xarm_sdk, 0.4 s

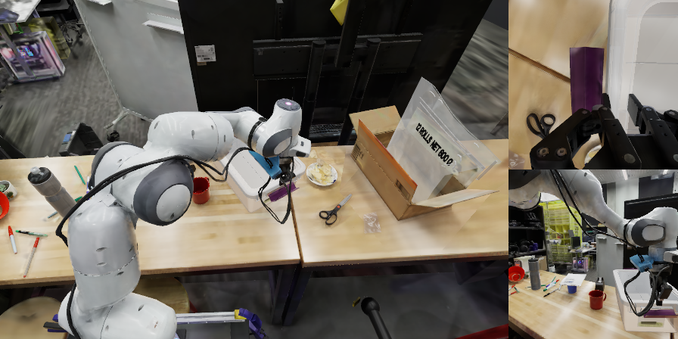R 478 -423 166, 0 1 -100, 88 47 0, 28. Camera -181 -277 976, 66 -5 -75, -7 -100 1
arm.set_servo_cartesian([477.6, -423.2, 165.7, 179.7, -0.3, 118.2])
arm.set_gripper_position(270)

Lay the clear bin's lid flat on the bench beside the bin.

arm.set_servo_cartesian([476.2, -423.3, 198.4, 180.1, -0.5, 118.2])
arm.set_gripper_position(0)
